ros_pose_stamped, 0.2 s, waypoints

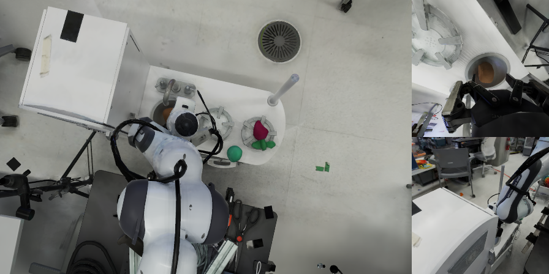R 556 153 46, 8 23 -97, -74 67 9, 83. Camera 434 -4 1351, 8 2 -100, 28 -96 0
pose: {position: {x: 0.5555, y: 0.1530, z: 0.0465}, orientation: {x: -0.397, y: 0.910, z: 0.088, w: 0.083}}
gripper: {position: 0.0834}

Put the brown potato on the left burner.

pose: {position: {x: 0.5661, y: 0.1581, z: 0.0385}, orientation: {x: -0.390, y: 0.912, z: 0.090, w: 0.092}}
gripper: {position: 0.0838}
